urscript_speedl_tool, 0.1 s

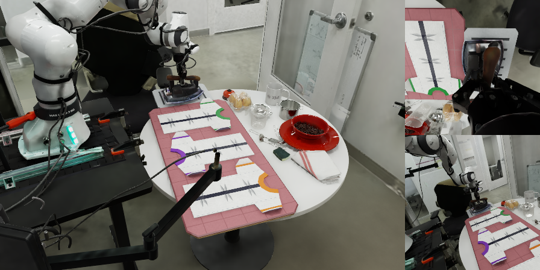R -100 780 1519, 0 100 0, -30 0 95, 26. Camera 894, 0 59 81, 100 0 0

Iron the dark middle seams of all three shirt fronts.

speedl(in_tool([0.004, -0.001, 0.036, 0.00, 0.00, 0.00]), a=5)
rq_move(255)
